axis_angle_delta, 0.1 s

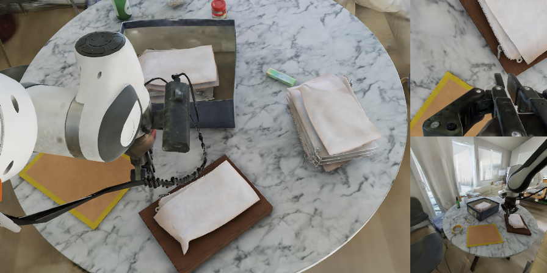R 389 7 134, -4 0 -100, -100 -7 4, 14. Camera -10 -192 869, 55 10 -83, 5 -99 -9

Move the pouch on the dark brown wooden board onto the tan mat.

position: -0.2 0.0 -0.7; rotation: 0.13 -0.97 0.20 2.2; gripper: 1.4
